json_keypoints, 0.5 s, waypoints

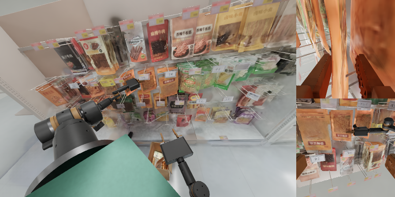R 378 271 799, 45 89 5, -89 45 -1, 72. L 607 756 907, 95 -31 9, 31 95 1, 20. Base. Head 49 43. Camera 126 40 1356, 45 64 -62, 73 -66 -16
{"right": {"points": [323.3, 163.7, 793.5, 418.6, 249.6, 799.4, 336.9, 291.4, 798.9]}, "left": {"points": [493.2, 793.3, 896.0, 613.1, 775.5, 906.8, 600.8, 737.5, 906.6]}, "base": [0.0, 0.0, 0.000], "head": [0.851, 0.751]}

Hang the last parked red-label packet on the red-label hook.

{"left": {"points": [486.0, 801.8, 898.2, 606.9, 792.2, 908.7, 597.2, 753.3, 908.4]}, "head": [0.849, 0.752]}
